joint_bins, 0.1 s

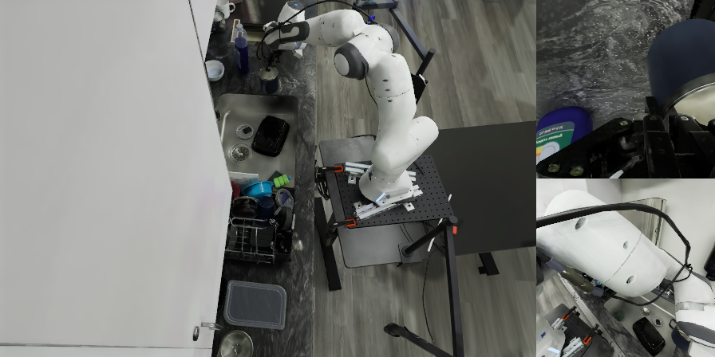R joints -62 38 0 -93 23 139 -74, 381 -624 271, 31 -2 -95, 12 99 2, 7. Camera 524 559 1489, -5 -44 -89, -99 12 0

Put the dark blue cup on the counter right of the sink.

125 133 128 137 128 122 123 0
